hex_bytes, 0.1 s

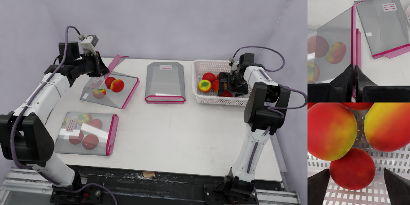R 365 786 597, -6 91 41, 99 9 -5, 87. L -224 596 596, 46 50 74, 89 -31 -34, 3. Camera 838, -2 82 57, 100 3 0

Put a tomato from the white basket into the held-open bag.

7FA80481280A7FC7F419D800800800800800800FFF
